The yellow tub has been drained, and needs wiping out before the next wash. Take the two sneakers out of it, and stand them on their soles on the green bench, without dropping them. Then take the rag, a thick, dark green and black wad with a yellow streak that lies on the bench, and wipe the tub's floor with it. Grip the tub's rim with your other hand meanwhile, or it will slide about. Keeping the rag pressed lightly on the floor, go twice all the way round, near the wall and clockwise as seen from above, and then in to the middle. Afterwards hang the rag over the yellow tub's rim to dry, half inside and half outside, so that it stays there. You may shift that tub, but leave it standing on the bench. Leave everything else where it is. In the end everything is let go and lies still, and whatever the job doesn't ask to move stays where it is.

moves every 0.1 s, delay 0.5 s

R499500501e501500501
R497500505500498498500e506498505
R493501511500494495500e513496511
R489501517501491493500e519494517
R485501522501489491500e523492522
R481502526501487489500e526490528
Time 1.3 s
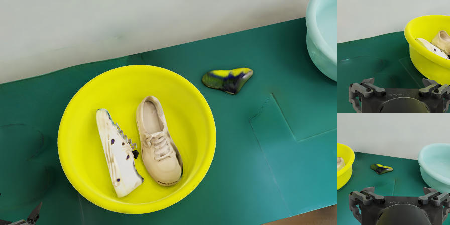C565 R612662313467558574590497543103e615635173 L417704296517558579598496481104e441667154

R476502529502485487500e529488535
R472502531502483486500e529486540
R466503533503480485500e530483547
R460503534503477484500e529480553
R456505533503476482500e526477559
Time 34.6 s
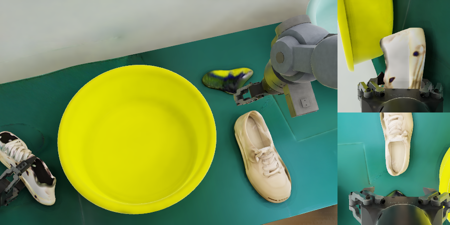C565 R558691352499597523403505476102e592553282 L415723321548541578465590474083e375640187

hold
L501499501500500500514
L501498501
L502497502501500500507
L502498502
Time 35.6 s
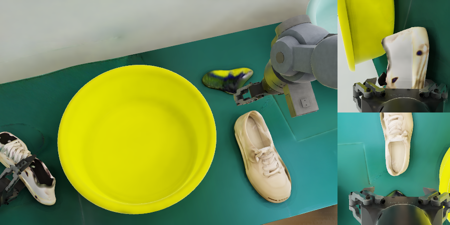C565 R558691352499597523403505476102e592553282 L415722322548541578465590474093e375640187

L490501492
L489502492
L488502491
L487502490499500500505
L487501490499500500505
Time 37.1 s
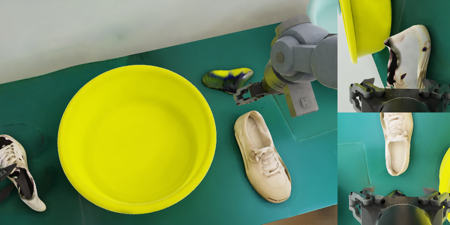C565 R558691352499597523403505476102e592553282 L405719315548540578465590475103e375634182

L498503498
L499502499
L499502499
L499502499
L499502499
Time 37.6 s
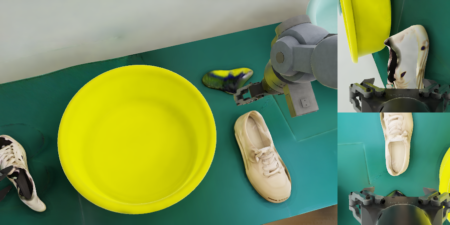C565 R558691352499597523403505476102e592553282 L404719313548541578465590474103e374633182

L499502499
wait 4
L498482497499501502500
L495463494498502504500
L505449497498505507500
L515448498496506509500e505475484
L529451502495507511500e501475493
L538459502494508513500
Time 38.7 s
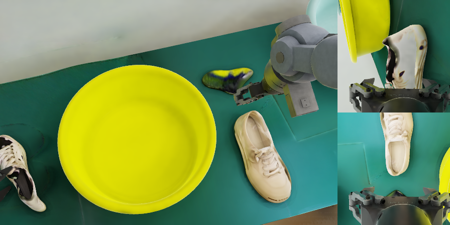C565 R558691352499597523403505476102e592553282 L403718312547543577464589473103e375630181

L541471502495509511500
L539481501496508510500
L536491500496506509494
L537495500496506509494e487489522
L523498499498504505500e491490516
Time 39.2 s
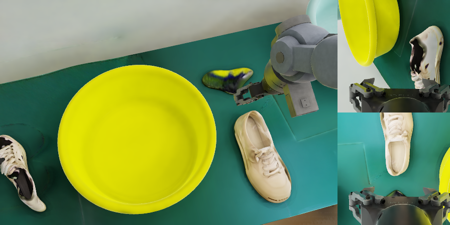C565 R558691352499597523403505476102e592553282 L409696312544559568447578467103e376621176

L521500499499504504495
L518504499498503505500
L523501499498504505500
L513500500499502503500
L511500500499502502500
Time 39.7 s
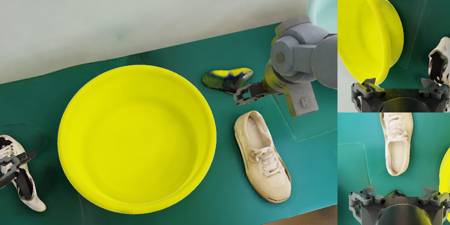C565 R558691352499597523403505476102e592553282 L426692312541570558432566468097e372617183

L510502500499501502500
L512501500499502502500
L509501499
L508500500499501502500
L507501499
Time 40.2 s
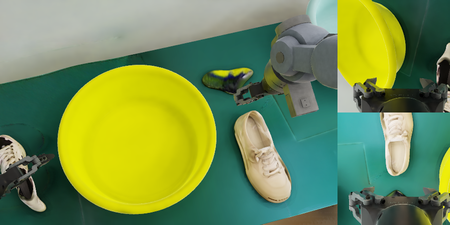C565 R558691352499597523403505476102e592553282 L433694312538575554426560468094e368615190

L508500500
L506501500500501501500
L506501499
L504500499
hold
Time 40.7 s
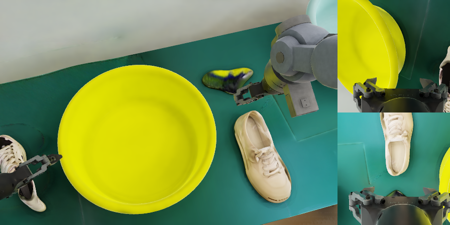C565 R558691352499597523403505476102e592553282 L436695312536577552424557468094e367615195

hold
hold
hold
hold
R501502504500501499500e497501504
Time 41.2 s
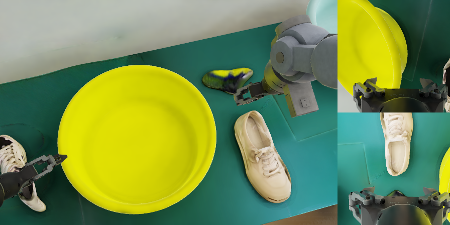C565 R558691352499597523403505476102e591554284 L438695312536578551423556469094e366615197

R505507514499503498500e490505513
R508515526498505497500e481511524
R510522538498506496500e474519534
R506528547499506496500e468527540
R499534552500506496500e463536543
R490539552500505497500e459544543
R480543549500503498500e459549539
R471543544500502499500e460552533
R464542537500502501500e463551526
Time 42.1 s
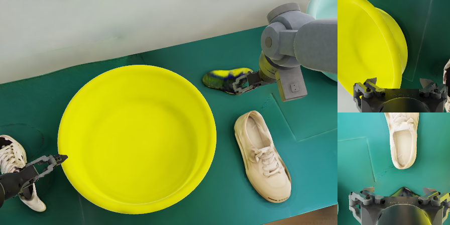C565 R561700366507598520402510484102e581561295 L438695312536578551423556469094e366615197

R463537528501501502500e469545518
R469529519501500502500e477535511
R480517511e487522506
R492506505e495509502
R499501502
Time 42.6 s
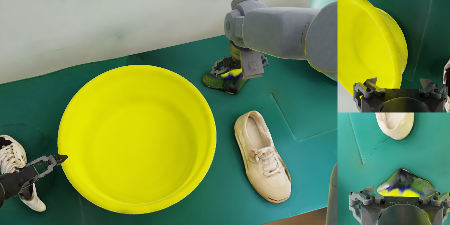C565 R549721387511598519401513489102e562581311 L438695312536578551423556469094e366615197

hold
hold
R500501498
R500501498
hold
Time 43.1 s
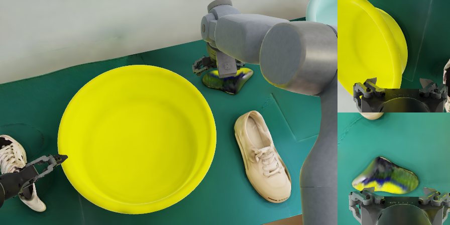C565 R540729393509598520401511489102e554593316 L438695312536578551423556469094e366615197

hold
R500503498
R500504497
R500505497e515506501
R500504498500500501500e519507501
R499505498
R500504498
R500504498
R501503498e514506500
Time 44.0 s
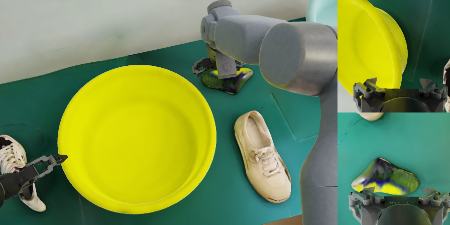C565 R540730392510598520401512489102e555594316 L438695312536578551423556469094e366615197

R501504499e516508500
R500504499
R499504500
R501502502
R500503502
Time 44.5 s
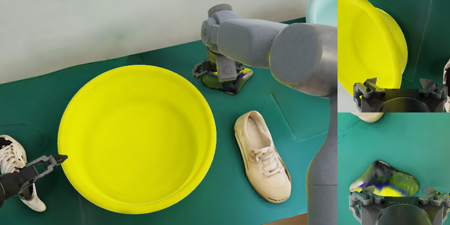C565 R540732391509598519401511489102e559596316 L438695312536578551423556469094e366615197

R500503502e509508500
R500503502e510509500
R500503501
R500504501
R500500500
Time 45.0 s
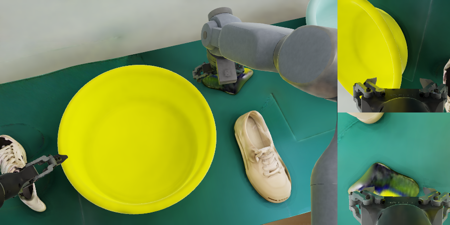C565 R540734390508598519401510489102e563599316 L438695312536578551423556469094e366615197

R500500500
hold
hold
hold
R503498500500500500487 L501503502500500501493
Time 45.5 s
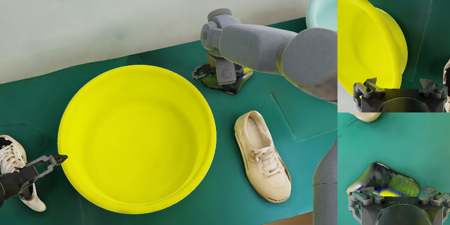C565 R540735391508598519401510489103e565601316 L438695312536578551423556469094e366615197

R505496500500499500487 L502506504500500501493
R507495500500499500479 L503508505499501500492
R507496500500500500485 L502508505
R507496499500500500478 L501508506500500500495
R507497499500500500485e510500498 L502508505
R504498499500500500490e509502499 L501505503
R502499499500500501485 L501504503
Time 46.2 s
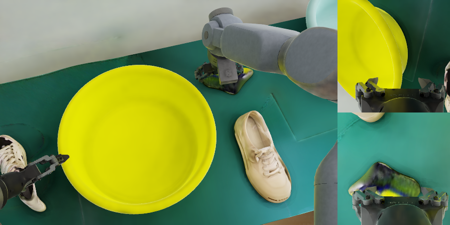C565 R541734391508598519401510489090e566600316 L439697313536578551423556469087e365614200

R503499499500500500488 L501505505
R502499499500500500491 L501505504
R501500499499500501485 L500505503500499501494
R502499499499500501487 L501505504500499501494
R502499500500500500491 L502505503499500500495
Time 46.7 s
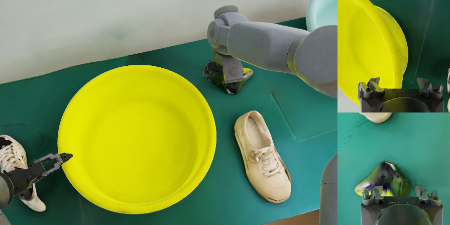C565 R544732391508598520401511489066e569599315 L440700315536578551423556469082e364614205

L500504502
R500500499500500500487 L500504502
R501500499500500500488 L501504502
R501500499500500501491 L501504503
L500504504
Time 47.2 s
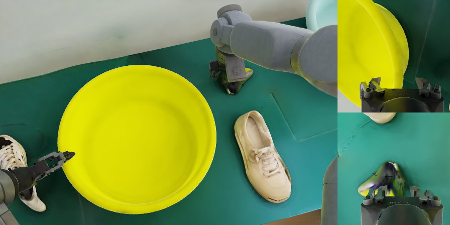C565 R546732391508598519401511489047e570599315 L441702317535578551423555469076e363613208

R501500500500500500487 L500504504500500500494
R502500500500500500487 L500505503500500500494
R502500500500500500490 L501505503
R502500499 L501504503
R503500500500500500475 L500502502500500501460
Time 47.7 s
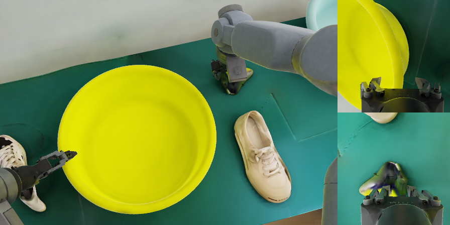C565 R546732391508598520401510489036e570599315 L442704318536579551423555469076e363613211

R505500500500500500476 L499501501500500501460
R503500500499500501485 L500501500500500500460
R501500500499500501491 L500500500500500500460
R501501500500500500491 L500500500500500500472
R502501500500500500491 L499501500500500500478
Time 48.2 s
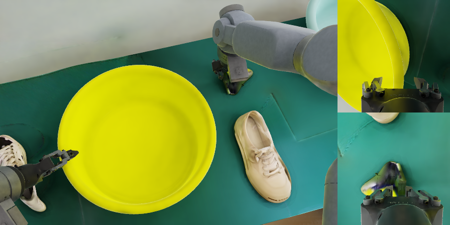C565 R548732391508598520401511489012e571599315 L442705319535579551423555468050e363613214

L499501500500500500478
L499501500500500500478
hold
hold
hold
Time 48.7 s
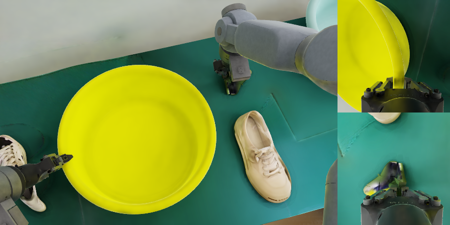C565 R548731391507598519401510489009e571599315 L442705319535578551423555469023e363613214

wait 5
R499482496501501499491
R497464493
R487451489503501501491
R480448485505502501491
R476449480505502501491
R476449479504502501491
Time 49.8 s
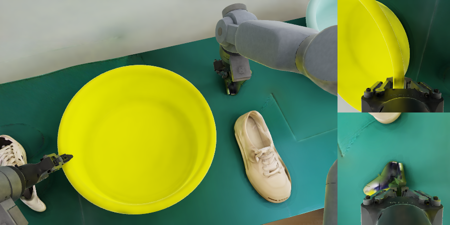C565 R549730390509598519401511489009e572595314 L442705319536578551423555469023e363613214

R478449479504503501491
R477448480505503501491
R476450477504502501491
R475452475503502500491
R473457472502503500491
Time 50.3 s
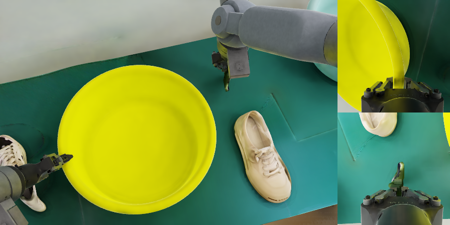C565 R542703381510596525401511496009e577575306 L442705319536578551423555469023e363613214

R469459470502502500491
R468464466500502501491
R467467464499502501491
R468468464499502500491
R467468464499502500491e493485487
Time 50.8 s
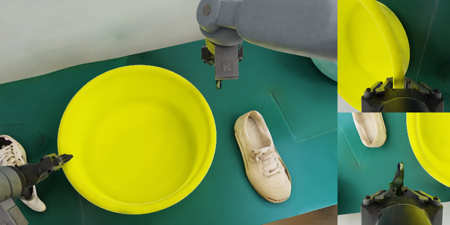C565 R533683370512595529401511503009e577560296 L442705319536578551423555469023e363613214

R479480480e498494494
R491493494
R499498499
R499498499
R499499499
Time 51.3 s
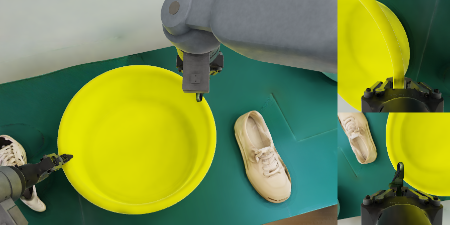C565 R518666351513596526401511508009e574549288 L442705319536578551423555469023e363613214

R498498500
R498498500
hold
hold
hold
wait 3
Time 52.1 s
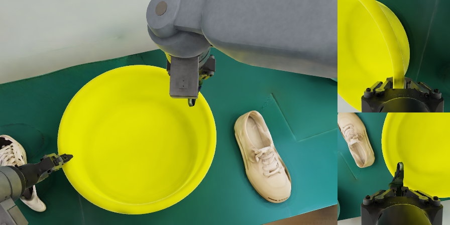C565 R516665350512596527401511509009e572552291 L442705319536578551423555469023e363613214

R498506498e499504505
R491523493499500498491e495516518
R482546483498500496491e490533535
R472564471497501497491e485549545
R464570458496501499491e484561547
R460569447495502500491e484570544
R459562441494504502491e484573537
R463551440493505504491e487569527
R471536449494504504491e491556517
R482521466496503503491e495535509
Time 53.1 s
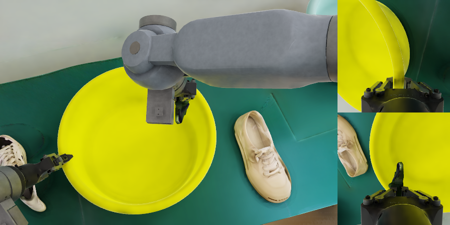C565 R506686342517595526402515512009e568566302 L442705319536578551423555469023e363613214

R492509485e498515503
R498502497
hold
hold
hold
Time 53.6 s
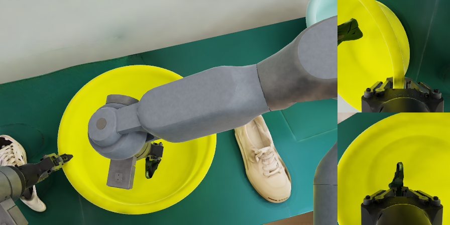C565 R491708317514598516402511519009e561594315 L442705319536578551423555469023e363613214

R495504499
R490507500
R488508501
R488508502
R492506502
R492506502500499501491
R490508503500499502491
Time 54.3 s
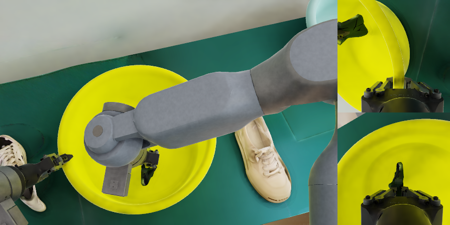C565 R488710316514598516402511518009e559598316 L442705319536578551423555469023e363613214

R488510502
R489510502500500502491
R492507501
R494507501501500503491
R490508502501500504491
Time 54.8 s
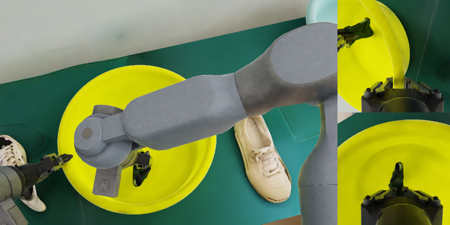C565 R483713316513598516402510518009e555600317 L442705319536578551423555469023e363613214

R490510501501500504491
R490510502501501505491
R494507501500501503491e506517501
R494507502500500504491e509520501
R490509501501500506491
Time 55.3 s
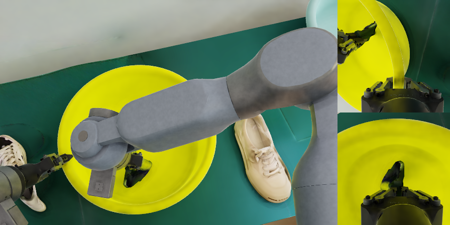C565 R477717317507598517402504517009e554605317 L442705319536578551423555469023e363613214

R490510501501500507491
R490509500501500506491
R495508501501501504491e508517499
R495507500500500504491e509518499
R494507499500500505491
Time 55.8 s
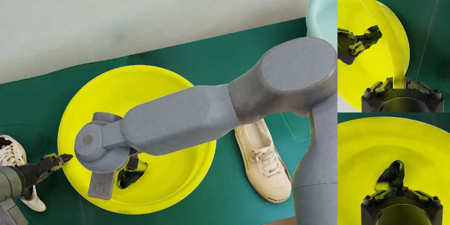C565 R473721318500598519402496518009e556611317 L442705319536578551423555469023e363613214

R493506500501500505491
R494506499500500504491
R495506499500500503491
R495506499500500503491
R496506500
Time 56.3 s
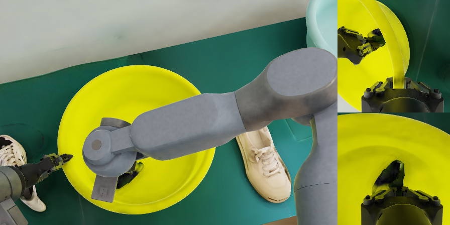C565 R468724319490597520402487517009e559617317 L442705319536578551423555469023e363613214

R497506499500500503491
R497505499
R499506497
R498507497500500501491
R497507497500500502491
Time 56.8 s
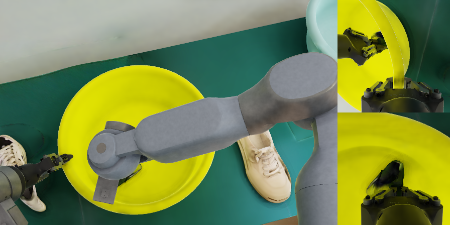C565 R465726320484596522404480517009e560620317 L443705319536578551423555469023e363613214

R498507496499500502491
R499507496499500502491
R498507497500500502491
R497507497500500503491
R496506496
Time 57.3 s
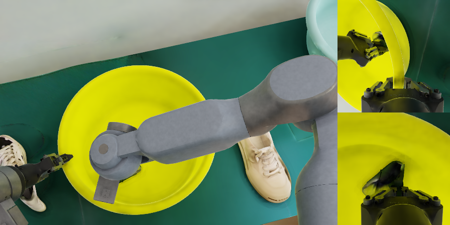C565 R463727320481595523404477517009e561621317 L443705319536578551423555469023e363613214

R497506496499499502491e500500500
R497506496
R499504497
R500503496
R500503496
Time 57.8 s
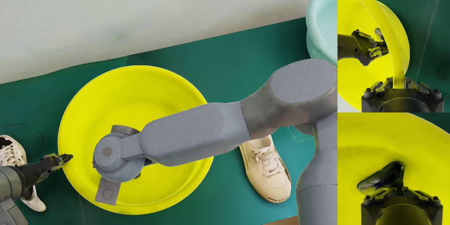C565 R462728320478595524405473518009e562623316 L443705319536578551423555469023e363613214

R500503496
R500503496
R500503496
R500503497
R500503497
R498503502500500501491
R495503507500500502491
R494502512
R494501515500500503491
R493500518501501503491
R496501516501501502491e498496501
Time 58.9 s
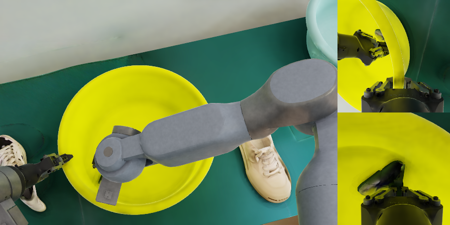C565 R460729321475594523406471517009e562624316 L443705319536578551423555469023e363613214

R495501516e497495501
R498501517501500501491
R501501518
R503500520
R504500521
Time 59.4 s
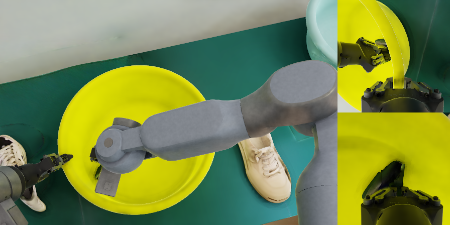C565 R457730326472593523407467517009e562624316 L442705319536578551423555469023e363613214

R504500522
R504501521501502501491
R504501520
R504501515e499492501
R505501514e499491501
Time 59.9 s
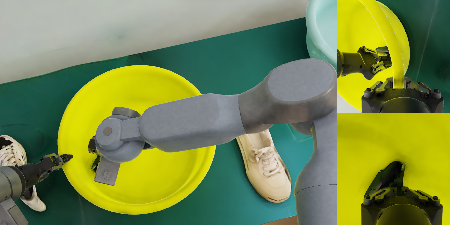C565 R455730332470593523407466516009e561623317 L442705319536578551423555469023e363613214

R509501517
R511502517500500499491
R512502517
R511502518500501498491
R512502518
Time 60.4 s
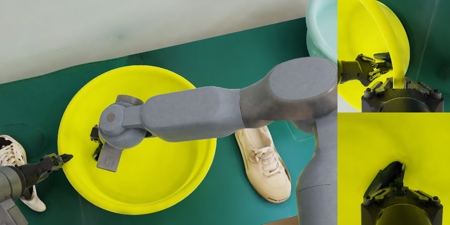C565 R456730340469592524408465517009e562622317 L442705319536578551423555469023e363613214

R512502518
R511502514500501498491
R513502513
R515502512500501497491
R517503512500501497491
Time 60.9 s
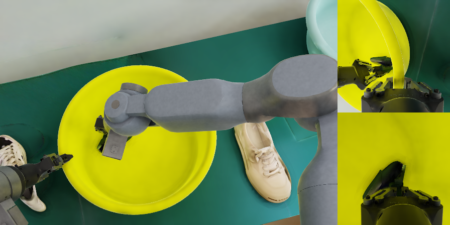C565 R459730346470593523407466516009e562620317 L442705319536578551423555469023e363613214

R518503512500501497491
R518503512499501496491
R519503512499501496491
R519503512500501497491
R516503509
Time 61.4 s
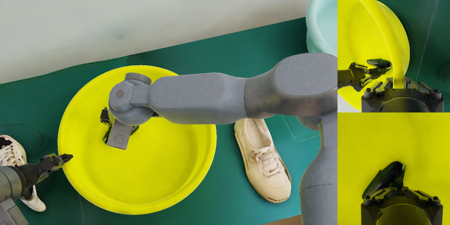C565 R463730352473593523407468516009e563619317 L442705319536578551423555469023e363613214

R518503507500501497491
R520502506500501496491
R522503505499501495491
R520503504499500496491
R520503504499500496491
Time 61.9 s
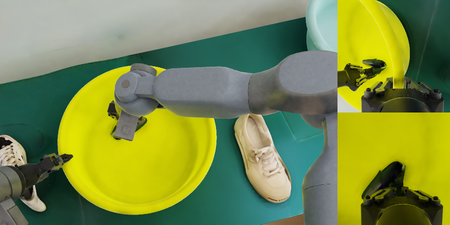C565 R468730355476594522406472517009e565618317 L442705319536578551423555469023e363613214

R522503504499501495491
R522503504499501496491
R517502503500501497491
R518503500500501496491
R518503496499500496491
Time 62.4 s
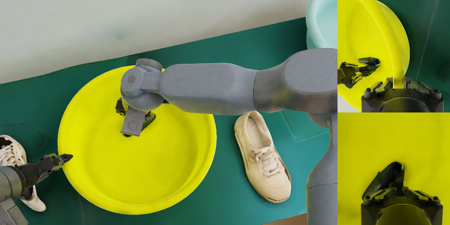C565 R476730357481596521404478517009e567616317 L442705319536578551423555469023e363613214

R520503495499500496491
R520502495499500496491
R519503494499500496491
R519503494499500496491
R520503494499500495491
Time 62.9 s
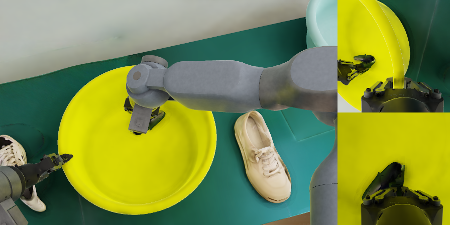C565 R483730358486597521403482518009e569614316 L442705319536578551423555469023e363613214

R516503496499500496491e507503498
R514503493499500497491e508504498
R513503489499501498491
R514503487499500497491
R515503486499500496491
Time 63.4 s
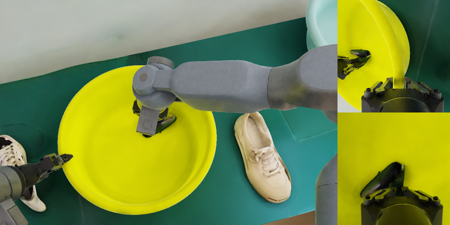C565 R490730356492598520402488518009e572613316 L442705319536578551423555469023e363613214

R515503486499500496491
R515503486498500496491
R515504487498500496491
R512504489
R511504487
